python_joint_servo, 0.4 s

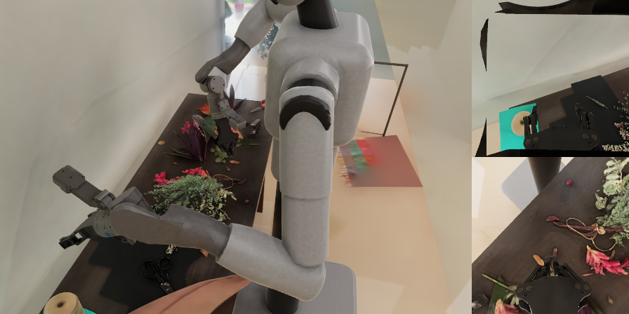R joints 79 56 -123 -97 2 -15 51, 247 -222 72, -30 25 -92, 66 75 -1, 5. L joints 9 25 -18 -116 -9 57 -33, 461 322 231, 77 -22 -60, -27 -96 1, 72. Camera -2 744 848, 18 -76 -62, -97 -23 0
right.servo_j([1.372, 0.985, -2.142, -1.700, 0.031, -0.260, 0.886])
right.gripper.move(0.005)
left.servo_j([0.149, 0.433, -0.321, -2.030, -0.151, 0.998, -0.585])
left.gripper.move(0.072)

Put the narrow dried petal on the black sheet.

right.servo_j([1.459, 0.946, -2.023, -1.674, 0.306, -0.059, 0.966])
right.gripper.move(0.002)
